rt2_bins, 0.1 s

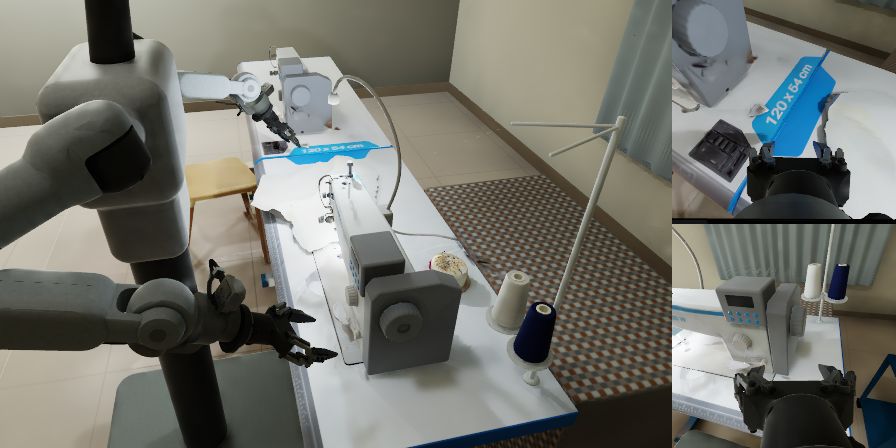R 300 -334 181, 80 22 -56, 26 -97 -2, 89. L 388 681 75, 54 21 -81, 46 -88 8, 68. Camera 191 -940 857, 17 80 -57, 98 -21 0

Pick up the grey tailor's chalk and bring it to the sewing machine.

0 128 128 128 128 128 128 0 133 139 126 129 132 136 65
